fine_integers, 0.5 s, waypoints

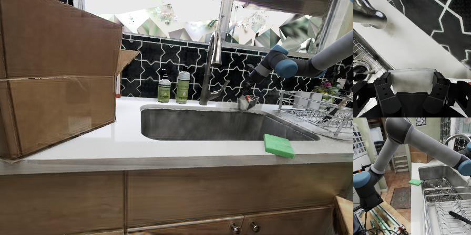R 642 -524 80, 49 -7 -87, -3 -100 6, 64. Camera 427 519 241, 49 -81 -33, -83 -55 10
64156,-52376,7972,29786,-274,7781,6407

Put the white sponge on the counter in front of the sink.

64258,-52395,8445,29689,-249,7872,2403
